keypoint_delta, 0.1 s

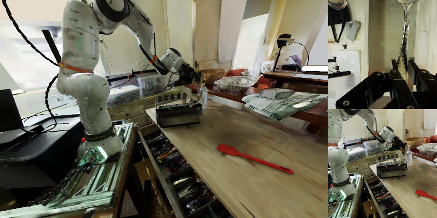R 182 130 576, 30 28 -91, 95 2 32, 18. Camera 451, -5 43 90, 99 11 0

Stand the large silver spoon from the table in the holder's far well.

R507496507512506506478505494
